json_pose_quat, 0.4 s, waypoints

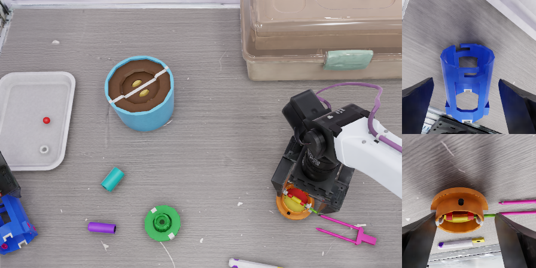R 246 -153 34, 0 -1 -100, -44 -90 1, 78. L 218 447 69, 21 15 -97, 56 -83 -1, 89. Camera 0 8 856, 42 4 -90, 2 -100 -4
{"right": {"position": [0.246, -0.153, 0.034], "rotation": [0.006, 0.975, -0.223, 0.002], "gripper": 0.078}, "left": {"position": [0.218, 0.447, 0.069], "rotation": [0.043, -0.948, -0.289, -0.123], "gripper": 0.089}}

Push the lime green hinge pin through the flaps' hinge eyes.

{"right": {"position": [0.248, -0.147, 0.033], "rotation": [0.005, 0.975, -0.224, 0.002], "gripper": 0.064}, "left": {"position": [0.217, 0.447, 0.069], "rotation": [0.043, -0.948, -0.289, -0.122], "gripper": 0.090}}
